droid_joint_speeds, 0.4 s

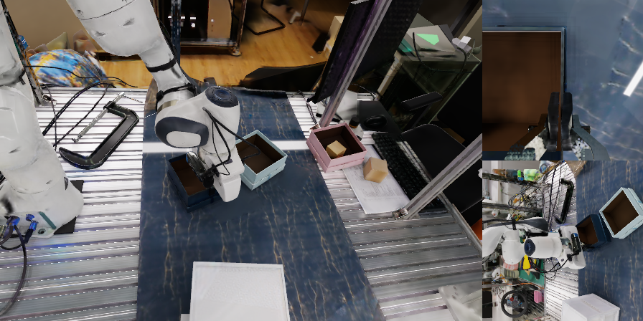R joints 18 5 -20 -153 2 157 20, 422 -22 72, 0 0 -100, 36 -93 0, 2. Camera 317 -508 773, 22 63 -74, 97 -17 15

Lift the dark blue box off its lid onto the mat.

[0.16, -0.11, 0.06, -0.13, -0.08, 0.02, 0.70, 1.00]
